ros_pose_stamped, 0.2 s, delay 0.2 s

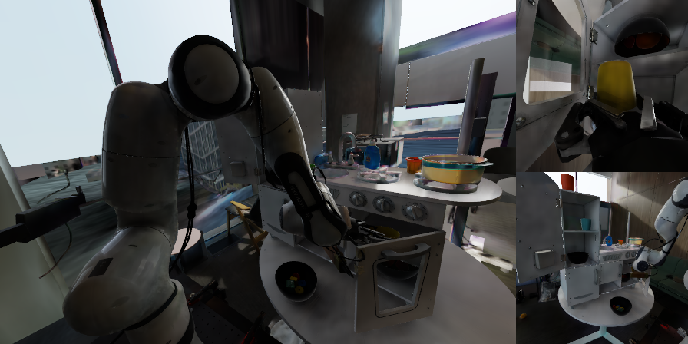R 540 -365 303, 58 -76 -30, 77 63 -8, 80. Camera -75 -370 681, 75 61 -24, 60 -79 -11
pose: {position: {x: 0.5396, y: -0.3652, z: 0.3028}, orientation: {x: 0.326, y: 0.736, z: -0.283, w: 0.521}}
gripper: {position: 0.0796}

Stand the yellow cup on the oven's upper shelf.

pose: {position: {x: 0.5900, y: -0.3805, z: 0.2914}, orientation: {x: 0.318, y: 0.748, z: -0.239, w: 0.531}}
gripper: {position: 0.0399}
